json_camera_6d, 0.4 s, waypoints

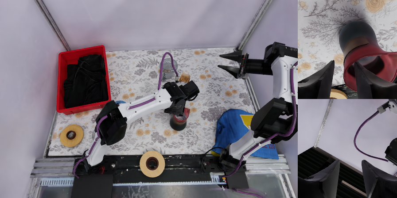R 295 -151 692, -87 -17 46, -20 98 -1, 39. L 124 68 845, 14 18 97, 96 21 -18, 34. Camera 892, -2 -48 -88
{"right": {"position": [0.295, -0.151, 0.692], "rotation": [0.452, 0.099, 0.886, -0.200, 0.980, -0.007], "gripper": 0.039}, "left": {"position": [0.124, 0.068, 0.845], "rotation": [0.232, -0.962, 0.144, 0.962, 0.205, -0.180], "gripper": 0.034}}

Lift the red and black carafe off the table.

{"right": {"position": [0.295, -0.151, 0.692], "rotation": [0.454, 0.100, 0.886, -0.199, 0.980, -0.008], "gripper": 0.040}, "left": {"position": [0.123, 0.066, 0.839], "rotation": [0.227, -0.965, 0.132, 0.961, 0.200, -0.191], "gripper": 0.034}}
